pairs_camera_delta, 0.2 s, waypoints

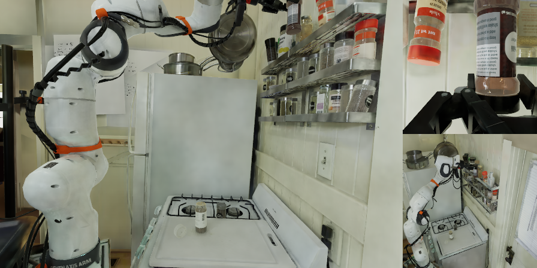R 309 -436 663, 93 36 -6, 8 -5 100, 49. Camera 473, 5 -100 -8

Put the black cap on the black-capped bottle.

position x=-32 y=+63 z=+3 rotation rx=+1.3 ry=+5.9 rz=+0.2 grip=-19
